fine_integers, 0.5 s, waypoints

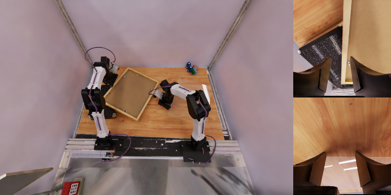R 324 -141 15, 3 13 -99, 95 -33 -1, 69. L 447 338 133, 29 0 -96, -42 -90 -13, 45. Camera -167 14 959, 51 2 -86, 1 -100 -2
32442,-14078,1474,-24851,-17714,-1548,6948,44735,33754,13329,-29672,6820,-4342,4472

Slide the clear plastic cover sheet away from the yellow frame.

29240,-17541,1032,-23606,-19193,-1506,7030,44813,33804,13337,-29639,6778,-4376,4184
